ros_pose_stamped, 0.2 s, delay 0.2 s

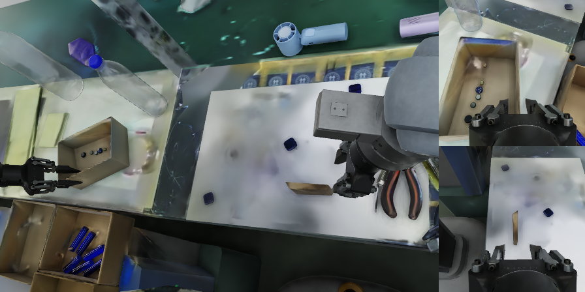R 312 -78 128, 0 47 -88, 100 0 0, 41. L 299 573 60, 23 -48 -85, -90 -44 0, 29. Camera 148 -204 718, 30 48 -82, 17 -88 -45
right_pose: {position: {x: 0.3118, y: -0.0776, z: 0.1278}, orientation: {x: -0.686, y: -0.687, z: -0.172, w: 0.169}}
right_gripper: {position: 0.0410}
left_pose: {position: {x: 0.2990, y: 0.5733, z: 0.0596}, orientation: {x: 0.814, y: -0.511, z: 0.235, w: 0.145}}
left_gripper: {position: 0.0289}

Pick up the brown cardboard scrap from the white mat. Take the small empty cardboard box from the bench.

right_pose: {position: {x: 0.3117, y: -0.0778, z: 0.1276}, orientation: {x: -0.685, y: -0.687, z: -0.172, w: 0.170}}
right_gripper: {position: 0.0411}
left_pose: {position: {x: 0.2828, y: 0.6035, z: 0.1267}, orientation: {x: 0.814, y: -0.511, z: 0.235, w: 0.146}}
left_gripper: {position: 0.0416}
